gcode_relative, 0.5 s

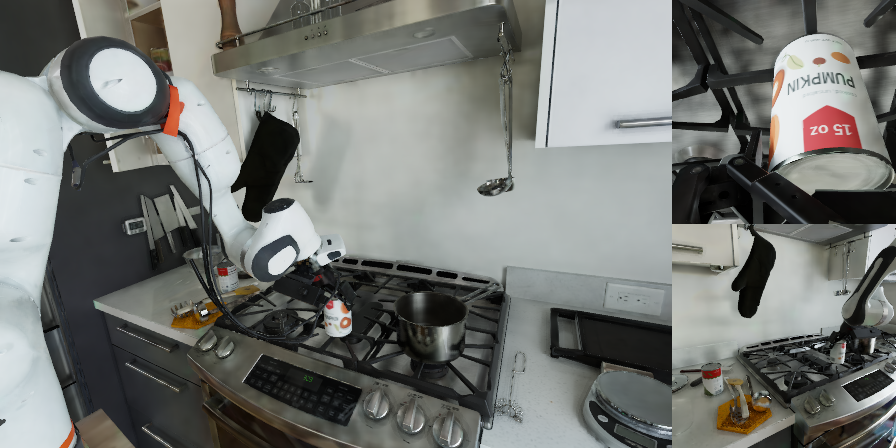R 616 -40 124, 47 -2 -88, 4 100 0, 89. Camera -3 -559 546, 75 61 -24, 62 -78 -7

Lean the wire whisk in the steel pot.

G91 G1 X-26.4 Y0.8 Z55.9
